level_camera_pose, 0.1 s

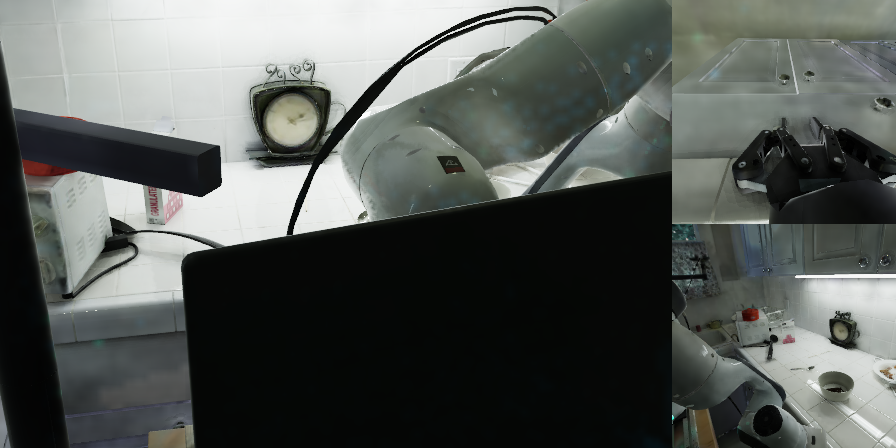R 411 753 1213, -9 88 46, -98 1 -21, 45. Camera 648, 0 43 90, 100 0 0
R603688553491588546402501479045

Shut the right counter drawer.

R602687550491589545402500480039
